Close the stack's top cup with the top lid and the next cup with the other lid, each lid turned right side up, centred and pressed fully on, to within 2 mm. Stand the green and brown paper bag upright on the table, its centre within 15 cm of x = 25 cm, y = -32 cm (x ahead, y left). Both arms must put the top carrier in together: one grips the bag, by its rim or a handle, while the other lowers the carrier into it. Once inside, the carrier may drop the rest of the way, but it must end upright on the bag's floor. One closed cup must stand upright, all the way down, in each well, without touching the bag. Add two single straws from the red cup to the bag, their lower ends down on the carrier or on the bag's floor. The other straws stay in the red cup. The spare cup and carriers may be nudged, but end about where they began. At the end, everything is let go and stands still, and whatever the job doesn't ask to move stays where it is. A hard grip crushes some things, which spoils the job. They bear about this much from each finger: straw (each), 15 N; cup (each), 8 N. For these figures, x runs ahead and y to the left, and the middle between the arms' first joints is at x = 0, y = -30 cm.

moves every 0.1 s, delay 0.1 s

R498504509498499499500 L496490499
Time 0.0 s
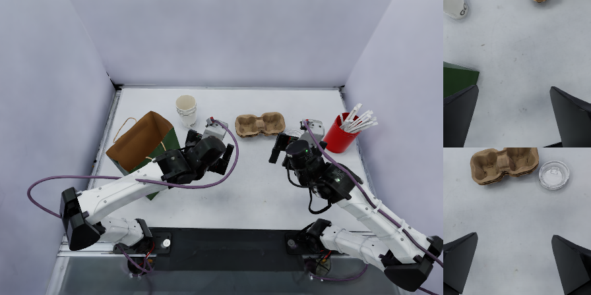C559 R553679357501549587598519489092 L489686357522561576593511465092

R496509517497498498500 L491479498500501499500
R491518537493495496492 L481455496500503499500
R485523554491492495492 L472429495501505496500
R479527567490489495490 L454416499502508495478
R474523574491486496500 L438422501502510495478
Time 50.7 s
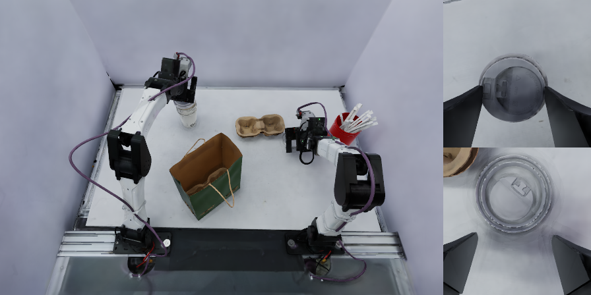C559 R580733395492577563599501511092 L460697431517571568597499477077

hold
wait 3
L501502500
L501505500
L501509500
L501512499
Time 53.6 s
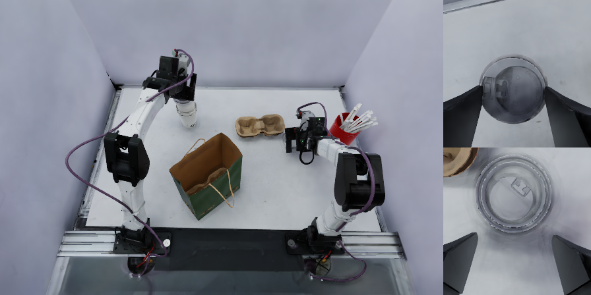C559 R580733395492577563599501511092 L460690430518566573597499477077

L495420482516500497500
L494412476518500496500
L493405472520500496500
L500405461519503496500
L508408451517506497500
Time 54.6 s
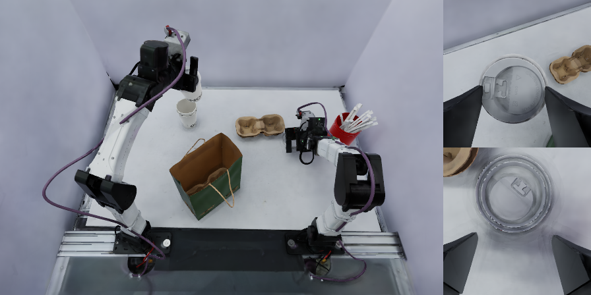C559 R580733395492577563599501511092 L472644404536544582592499461077

L528470399495527507500
L522480395494528508500
L517489392492529510500
L508496396491529511500
L501499402491528511500
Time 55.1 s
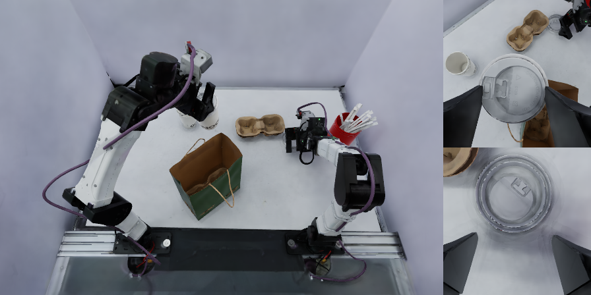C559 R580733395492577563599501511092 L487636369558552563573501432077

L494503421492523510500
L490505436493519509500
L488502459496512506500
L489499474499508504500
L490496484501505502500
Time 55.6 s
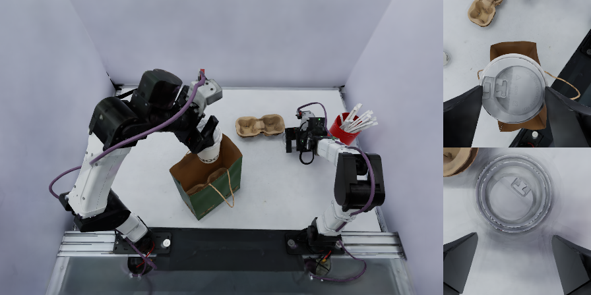C559 R580733395492577563599501511092 L488637346564564542556499417077

L492493488502504500500
L493491490503503499500
L493490491503503499500
L494491492503503499500
L495493493502502499500
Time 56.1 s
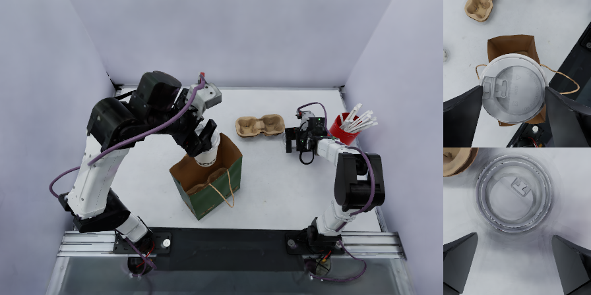C559 R580733395492577563599501511092 L487637344564565541554500416077

L497498496
hold
L502502501
L503502502
L503502502
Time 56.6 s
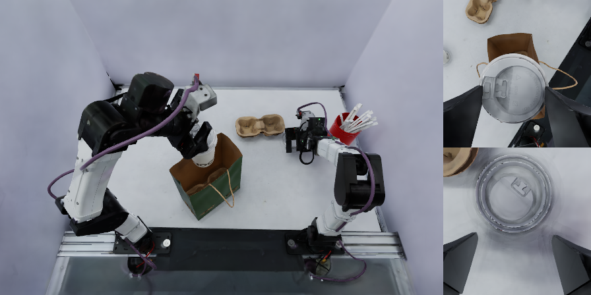C559 R580733395492577563599501511092 L485635342565564541552501415077

L502501503
L502501503
L502501503
L501502502
hold
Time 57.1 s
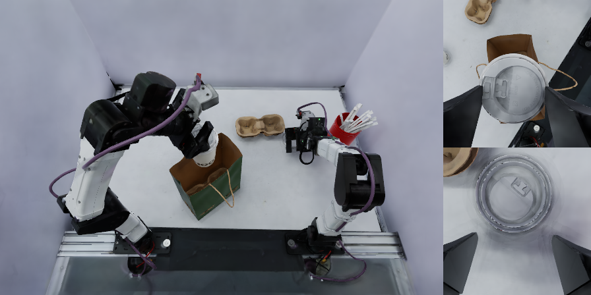C559 R580733395492577563599501511092 L486636342565564541552501415077

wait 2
L505510504501500498500
L511520508502501497500
L521537514504501494500
L531540520509502489500
L535545524511502487500
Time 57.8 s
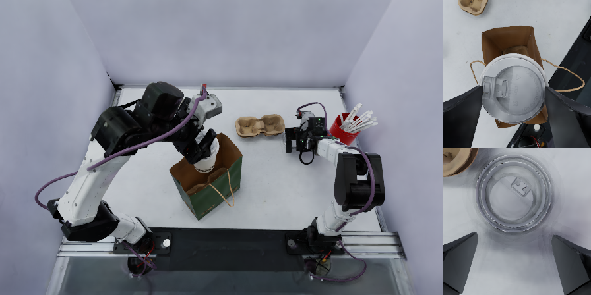C559 R580733395492577563599501511092 L487648343563568538552500415077

L537544526511502486500
L533540525511501487500
L528538521510501488500
L522534515508501489500
L516531511507500491500
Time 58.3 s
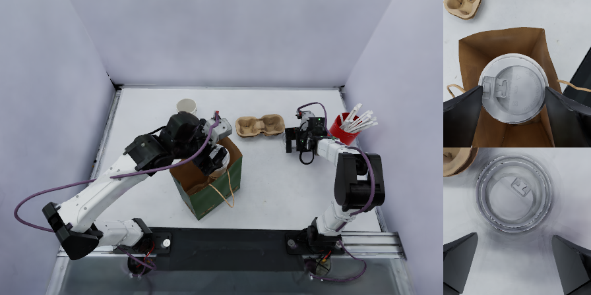C559 R580733395492577563599501511092 L495674348567563540550501414077

L512526508506500492500
L510524505505500493500
L507521503503500495500
L505519502502500496500
L503518501502499497500
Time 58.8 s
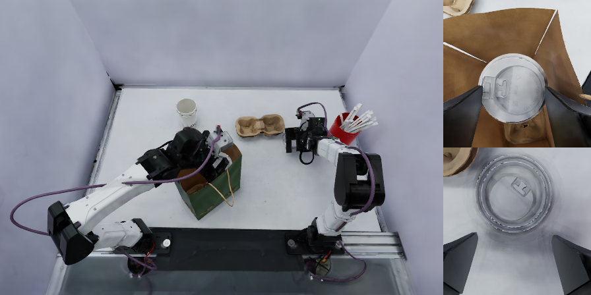C559 R580733395492577563599501511092 L497688350569560541550502413077

L502520500501499498500
L501518499
L501514500
L501508501
L501503501
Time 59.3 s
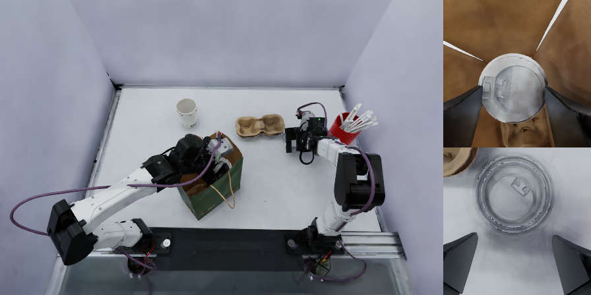C559 R580733395492577563599501511092 L497695349569560540550502413077

hold
hold
hold
hold
hold
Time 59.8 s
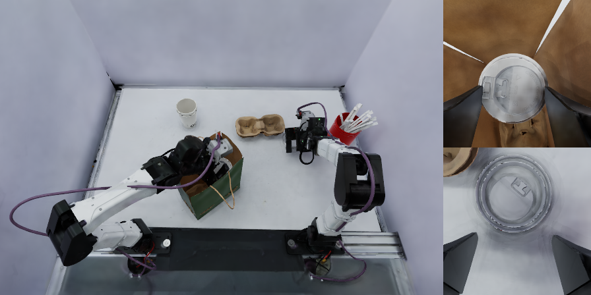C559 R580733395492577563599501511092 L497696349570559541550502413077

hold
hold
hold
L500506501
L500512501
L501518501499500501500
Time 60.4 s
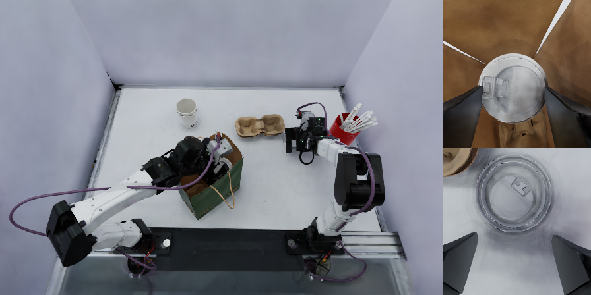C559 R580733395492577563599501511092 L497696349570558542550501414077

L502521502
L503518503
L504517503
L504512503
L503507503
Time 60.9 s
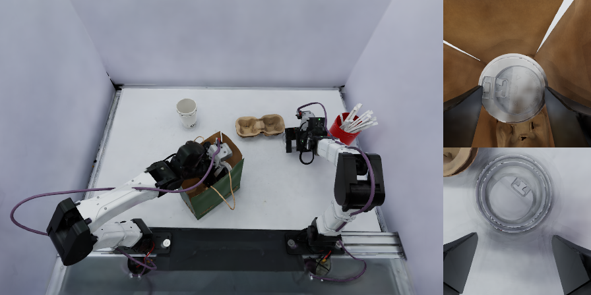C559 R580733395492577563599501511092 L497702349570559542551501414077

L502504502
L502504501
L501504501
L501504501
L501504501
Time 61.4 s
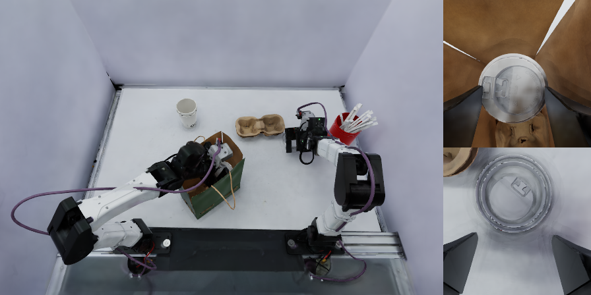C559 R580733395492577563599501511092 L498703350570558542551501414077

L500504500
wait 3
L500502500
L500503500
L500506501
L500508500
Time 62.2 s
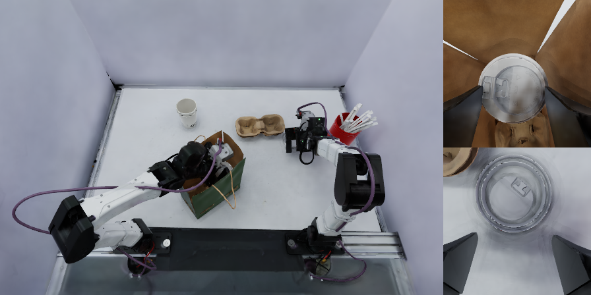C559 R580733395492577563599501511092 L498704350570559542551501414077

L499509499
L498507499
L497505498
L497504498
L495504497
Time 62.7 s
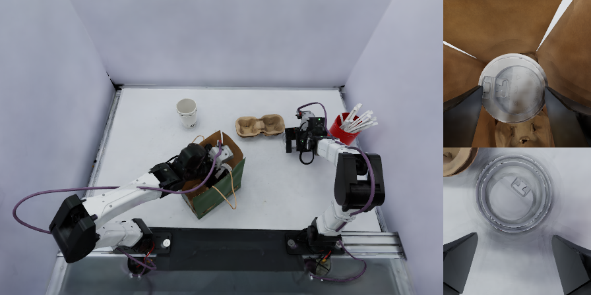C559 R580733395492577563599501511092 L498707350569559541551501414077

L494504496
L493505495499500500500
L493506495
L495507496
L496508496497501501500
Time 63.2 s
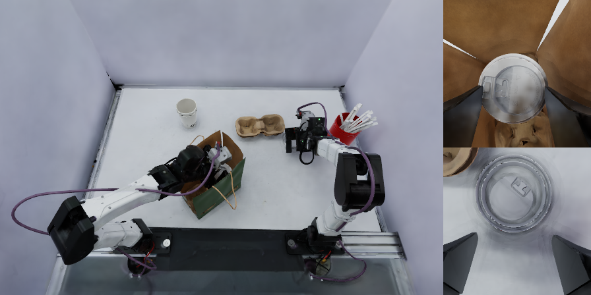C559 R580733395492577563599501511092 L498707349570557542551501414077

L496509497
L495509498499500502500
L497509497
L496509497499501503500
L495507498498500503500
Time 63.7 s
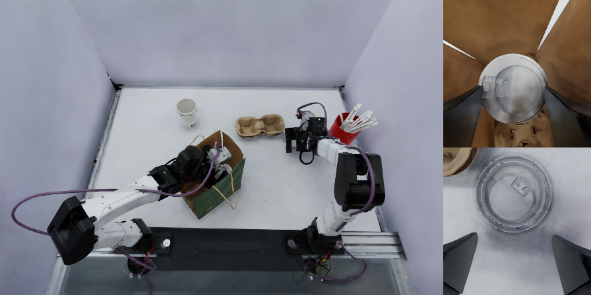C559 R580733395492577563599501511092 L498707350571556543551502414077

L496506498497500503500
L496505498497500503500
L496504498497500503500
L496504498498500503514
L496504498498500503500
L496504498498500503500
L496503498498500502494
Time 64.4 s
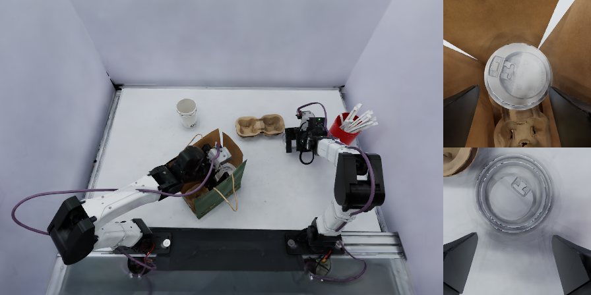C559 R580733395492577563599501511092 L498707350571556542551501414089

L496503498498500502495
L496503498498500502494
L498501499
hold
L501498500
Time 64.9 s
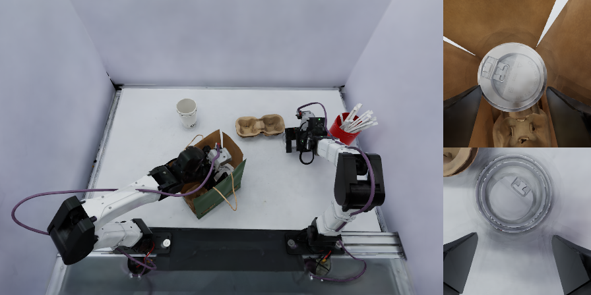C559 R580733395492577563599501511092 L497708349569559541551501414083

L502496501
L502496501
L502491501
L502486501
L502480501
L503475502
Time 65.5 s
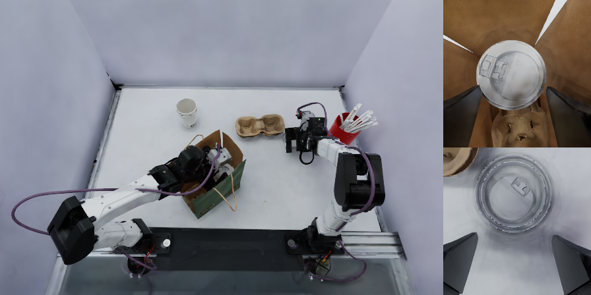C559 R580733395492577563599501511092 L496708348568561540551500414083

L503478502502501498500
L503483502502501497500
L502489501502501498500
L502491501502501497500
L502491502502500497500
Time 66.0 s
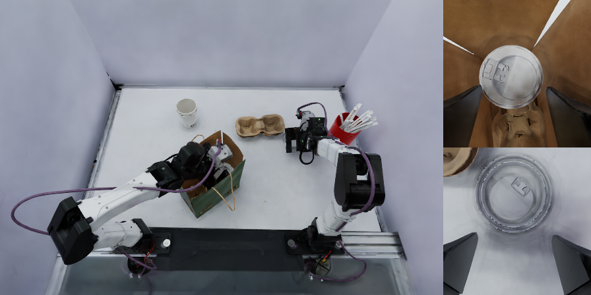C559 R580733395492577563599501511092 L496704348568561540550500414083

L502491502503500497500
L502491502503500497500
L502491502502500497500
L502493502502500498500
L502495502
L502496502
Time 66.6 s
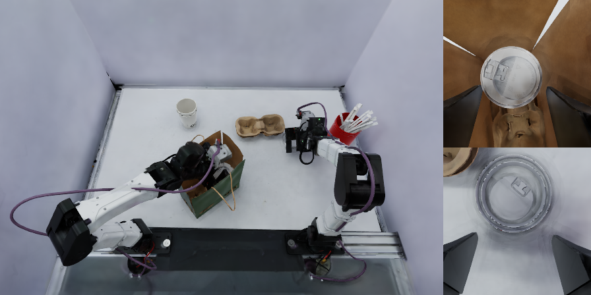C559 R580733395492577563599501511092 L496703348569560540550500414083

L502497502
L502497502
L502498501
L501499501
hold
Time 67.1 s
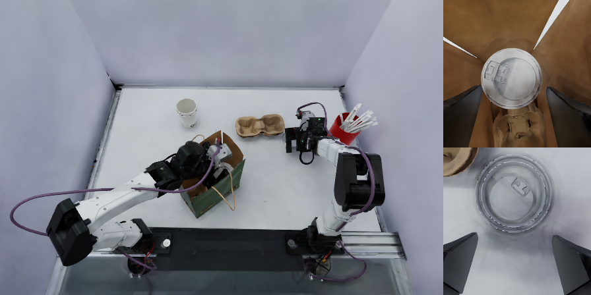C559 R580733395492577563599501511092 L497702349569559541550500414083

hold
hold
hold
R499501504 L500496500500500500495
R497503508499500500500 L500491500500500500495
R495506515 L500476500500500500494
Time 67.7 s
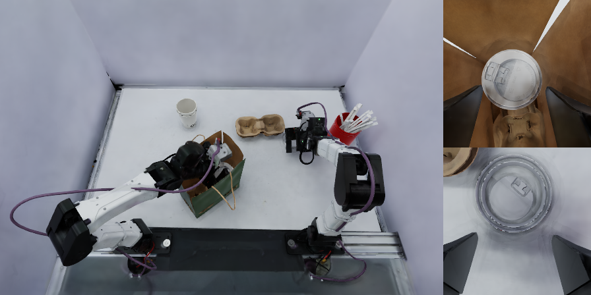C559 R580734395492577563599501511092 L497701349570558541550501414080

R493505522499500500500 L498464499499500501494
R493499528 L496450497498500502494
R494495530 L494443495497500504494
R496494526 L492443494495500505494
R497495521 L491448494493500507494
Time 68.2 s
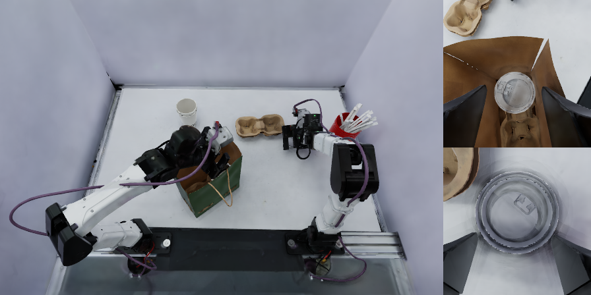C559 R578737401491579561599502512092 L500677351574550545550503414070

R498496514 L499468509488496500512
R499495509 L507483525485493493514
R499495506501501499495 L515498544481490483515
R499494506501501499495 L523499555480489474505
R499494506501501499494 L525489564483490466500
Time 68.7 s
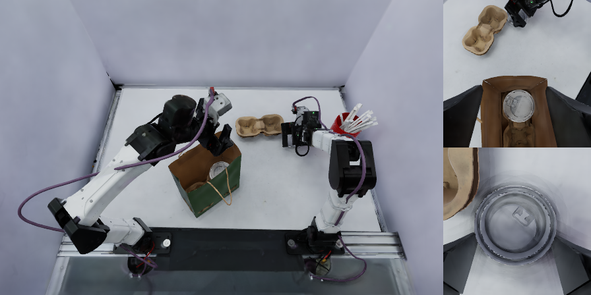C559 R577738404491579561599502512091 L502659362575545548557492418083

R499494506501501499494 L524477568486491460500
R499495506501501499495 L515473571488494458500
R500497503501501499495 L508474572489496458500
R502496501500501500507 L496480570490500459500
R503494499 L487484568491502460500
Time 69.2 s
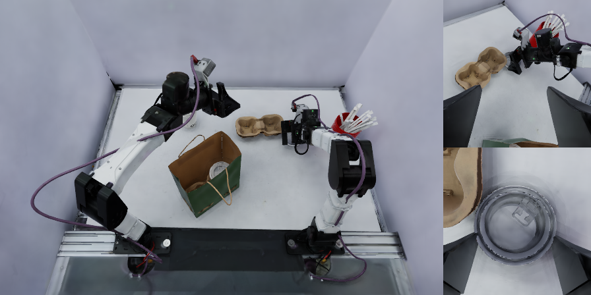C559 R577736406492578562599501512090 L506653391581518556557455431084

R505481498 L474492560493506463500
R507468498 L465499554493508465500
R506450499502501502500 L458509542493510470500
R504435501504501504500 L456516533493511474500
R480431516508506516500 L458522520494511480500
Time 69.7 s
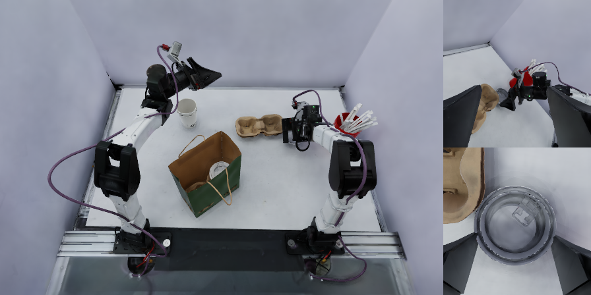C559 R577730406492579560599501511090 L492653418582488556534431436084

R455438529511510528500 L460525512494511484500
R427448536510513542500 L468522505495510488500
R407454539509512551500 L474521502495509491500
R396451540507511557500 L486516499494507494500
R395445540505510561500 L495512498495505496500
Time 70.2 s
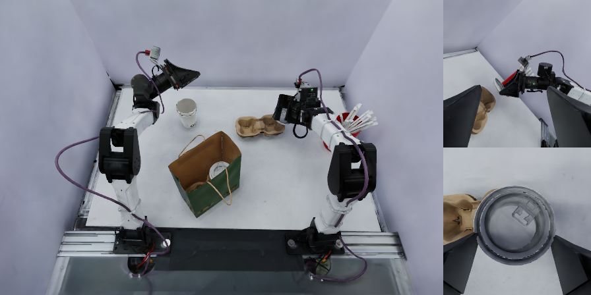C559 R559710418477566571594533499090 L476660425583475550516425436084

R395434532502507563500 L500508498495503497500
R396424526500504564500 L501508500495502498500
R397418513496499565500 L500510502494501499500
R399416504492495565500 L500512503493501499500
R408419493489491561500 L500512504493500499500
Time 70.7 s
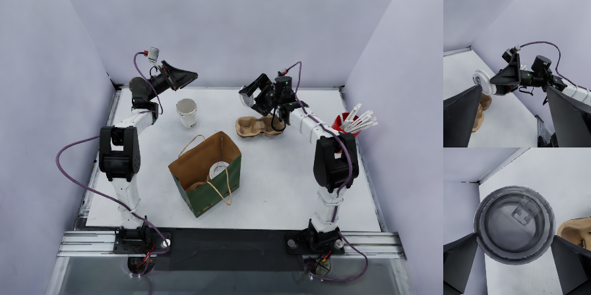C559 R519692428446541574550586489090 L476659424584473546512425434084

R417422486486488557500 L500512504494500499500
R437433484488487547500 L500510503495500500500
R453441484490488538500 L500507503496499500500
R475457489495492525500 L500505501
R489469494499495516500 L499503501
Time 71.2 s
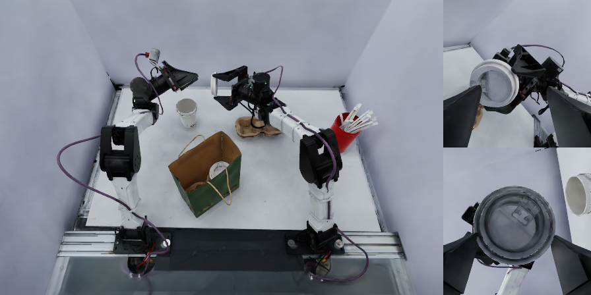C559 R490673424424515563498597474090 L476662424584475547511422438084

R497478496503496509500
R499483497504497506500
R500485497505497504500
R500487497505497503500
R500489498505497502500 L500498500
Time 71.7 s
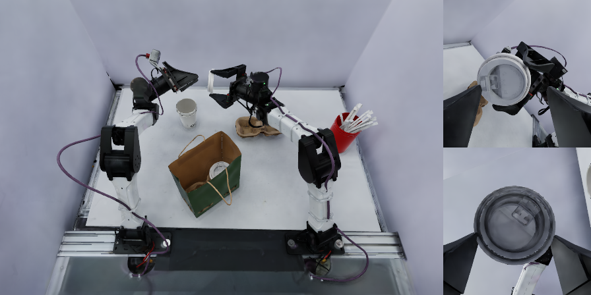C559 R488668424422510562489595471090 L476663424585476548511421440084

R500492499504498501500 L500497500
R501495499 L500497500
L500497500
R501502500 L500497499
R501503501 L500497499
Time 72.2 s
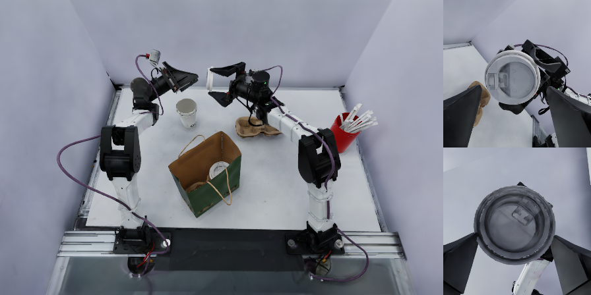C559 R488665423420506560488596475090 L476663425584476548512421440084

R501503501 L500498499
R501503501 L500497499
R501503501 L500497499
R501503501 L500497499
R501503501 L500497499
R501503501 L500497499
R501502501 L500497499
R501502501 L505499500
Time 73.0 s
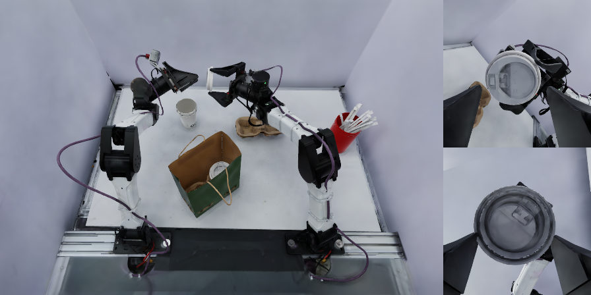C559 R488665423420506560488596475090 L476663425584476549512421440084

R501502501 L509502500
R501502500 L516504502
R500502500 L524507503
R500502500 L528508503
R500502500 L527509504
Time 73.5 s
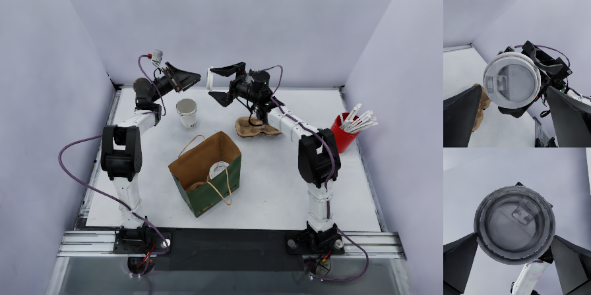C559 R488665423420506560489596475090 L479663425584475548512422438084

L519510505
L511510507
L506509508
L504509507
L504509506498500500495
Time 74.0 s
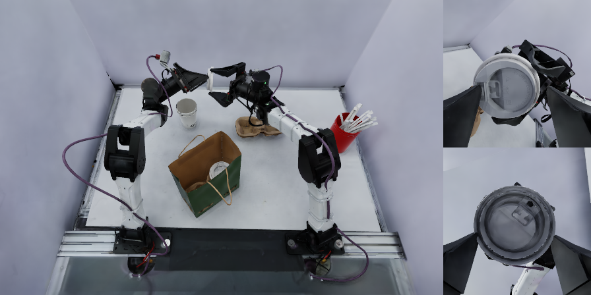C559 R488666423420507560489596475090 L485663424584474548512423438084

L505509505498501500495
L505509505498501500494
L505509505498501500494
L504508505499501500495
L503505503499501500494
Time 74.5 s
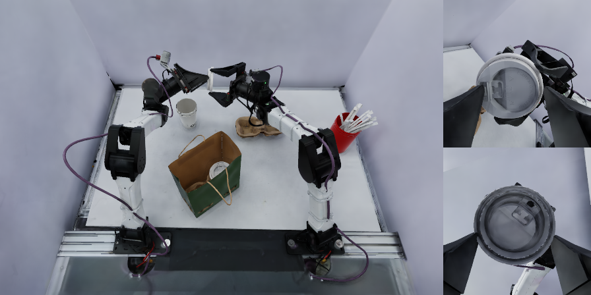C559 R488666423420507560489596474090 L485665425583475549513422439076

L503500501500501500494
R499498499 L502498499500501500495
R499498499 L501499500500501500494
R499497499
R500497499
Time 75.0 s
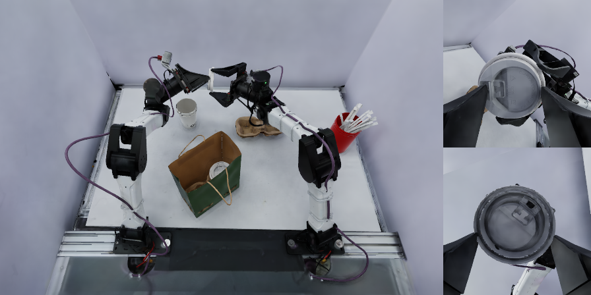C559 R489667424421508561489596474090 L486665426584475549512422439068

R499497499
R499498499
R499498499
R499497499
R499498499
R499498499
R499498499
R499497499
R499498499
R499498499
R499498499
R499498499
R499498499
R499498499
R499498499
R499498499
R499498499 L498501500500500500509
L498501500500500500509
L495500499500500500514
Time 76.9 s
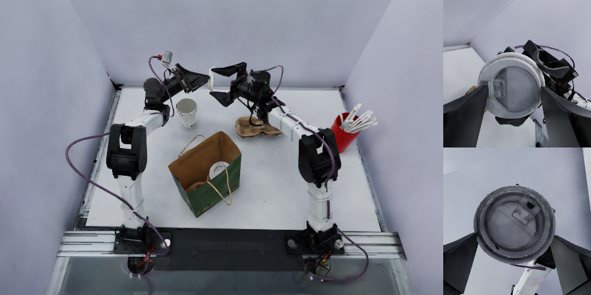C559 R489666424421507561489596475090 L486665426584475548512422439071

L493499499500500500508
R500502499 L487498499501500500510
R501504501 L481498500501499500505
R502504502 L479497500
R503504503 L480496500
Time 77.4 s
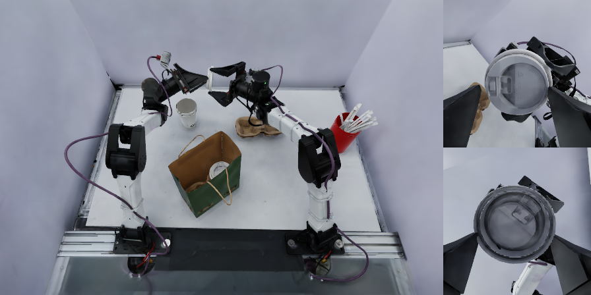C559 R488665423420505559488596476090 L483666426585476547512421440086

R503504503 L486496499
R503504503 L493496498
R503504502 L497496497
R503504502 L498496497
R502503501 L498496498
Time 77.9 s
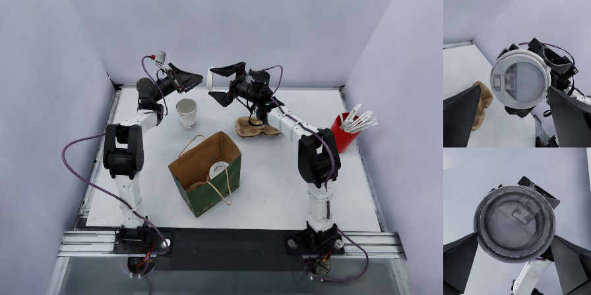C559 R488665423420506559489596476090 L480666426585477548512421440086

R501502501 L498496498
L498497498
L498498499
L498499499
L498499500
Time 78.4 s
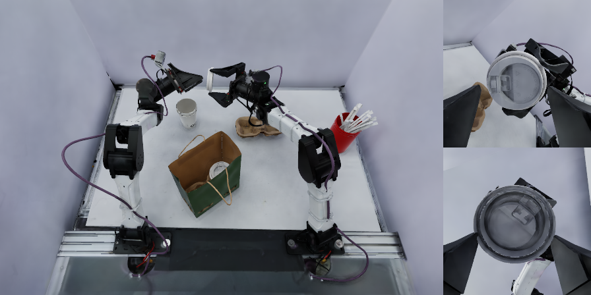C559 R488666423420507559489596474090 L480665426585475547512422438086

L498498500
L498497501
L498497501
L499496500
L500496500
